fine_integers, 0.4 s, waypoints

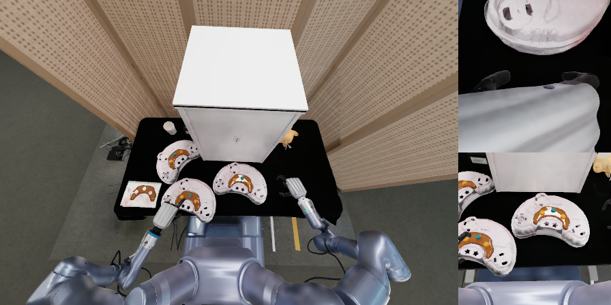R 337 -334 92, 6 51 -86, 98 11 14, 74, tips 3 89 126, -6 149 141, -14 88 86, -30 82 72, -47 87 66. L 220 221 105, 23 -39 -89, 90 -27 35, 76, tips -14 92 132, -9 154 141, 8 84 88, 24 83 75, 41 91 65. Camera 222 -24 901, 37 -1 -93, 0 -100 2
33700,-33423,9205,-18097,-20953,-6423,7375,330,8946,12641,-566,14928,14079,-1369,8822,8575,-2954,8200,7249,-4695,8731,6650,22010,22056,10546,21937,15320,-454,7634,-1382,9210,13180,-860,15363,14059,833,8412,8838,2379,8349,7478,4089,9097,6506

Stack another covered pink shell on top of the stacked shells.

37394,-31863,5248,-19022,-19083,-7005,7773,338,9027,12559,-572,14861,14083,-1369,8822,8575,-2954,8200,7249,-4697,8731,6656,21996,22415,7460,21951,15886,-77,8286,-1381,9221,13170,-856,15349,14061,833,8412,8837,2379,8349,7478,4091,9097,6510
